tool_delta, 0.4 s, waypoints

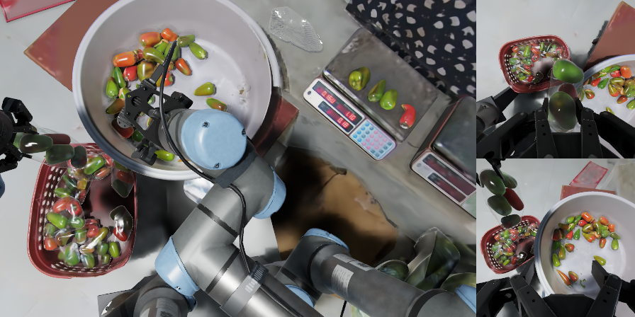R -119 677 189, -43 85 29, 51 -4 86, 88. L -364 694 149, 1 100 3, 20 -3 98, 42. Camera 1290, 9 98 18, 100 -9 0

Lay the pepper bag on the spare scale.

R557375580520506459500 L500500500500500500460
